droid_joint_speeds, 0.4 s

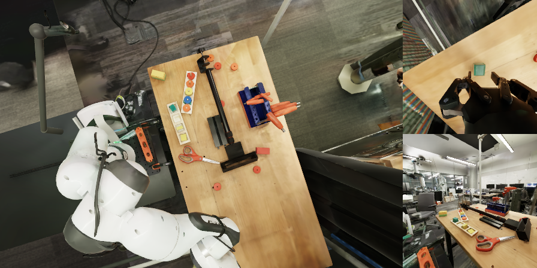R joints -28 25 -24 -115 16 138 -37, 379 -468 59, -1 1 -100, 43 90 0, 57. Camera 410 -55 1072, 1 6 -100, 97 -26 -1

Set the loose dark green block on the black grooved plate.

[-0.03, 0.15, 0.05, 0.02, 0.10, 0.11, -0.07, 0.24]
